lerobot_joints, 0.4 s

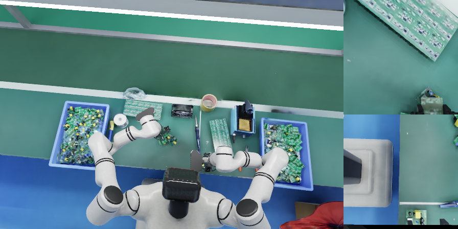R joints 48 90 -123 -129 -112 -106 178, 189 -136 80, 1 5 -100, 100 6 2, 50. L joints -49 -99 117 95 127 93 -275, 334 90 41, 15 -15 -98, 55 -81 21, 35. Camera 79 38 1166, 31 2 -95, 9 -100 1
{"right_j1.pos": 47.7, "right_j2.pos": 90.2, "right_j3.pos": -123.4, "right_j4.pos": -129.2, "right_j5.pos": -112.0, "right_j6.pos": -106.4, "right_j7.pos": 177.8, "right_grip.pos": 81, "left_j1.pos": -48.9, "left_j2.pos": -99.1, "left_j3.pos": 116.7, "left_j4.pos": 95.0, "left_j5.pos": 127.1, "left_j6.pos": 92.6, "left_j7.pos": -274.7, "left_grip.pos": 57}

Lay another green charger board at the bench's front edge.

{"right_j1.pos": 19.9, "right_j2.pos": 75.4, "right_j3.pos": -103.8, "right_j4.pos": -126.6, "right_j5.pos": -101.6, "right_j6.pos": -78.8, "right_j7.pos": 123.7, "right_grip.pos": 95, "left_j1.pos": -36.9, "left_j2.pos": -94.1, "left_j3.pos": 98.2, "left_j4.pos": 100.5, "left_j5.pos": 110.4, "left_j6.pos": 92.7, "left_j7.pos": -279.4, "left_grip.pos": 0}
